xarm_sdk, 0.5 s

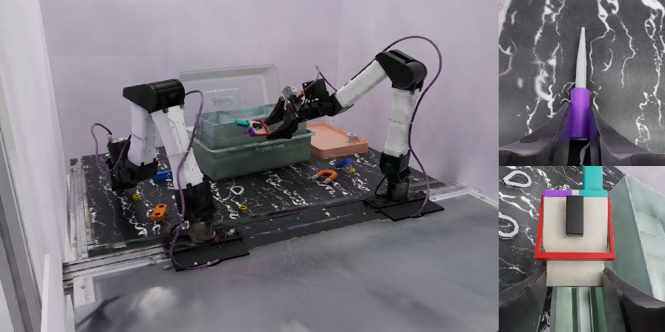R 303 -13 177, 8 98 -18, 84 3 54, 49. L 407 459 21, 94 7 -34, 7 -100 -1, 17. Camera -919 553 583, 86 -35 -37, -38 -93 0
right.set_servo_cartesian([303.1, -12.8, 177.2, 108.4, -55.5, 160.2])
right.set_gripper_position(460)
left.set_servo_cartesian([407.2, 458.7, 21.2, -178.5, -70.3, 2.9])
left.set_gripper_position(158)

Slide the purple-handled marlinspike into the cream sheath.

right.set_servo_cartesian([302.9, -12.7, 177.2, 108.3, -55.5, 160.3])
right.set_gripper_position(51)
left.set_servo_cartesian([391.4, 450.7, 59.7, -165.1, -70.6, -18.1])
left.set_gripper_position(0)
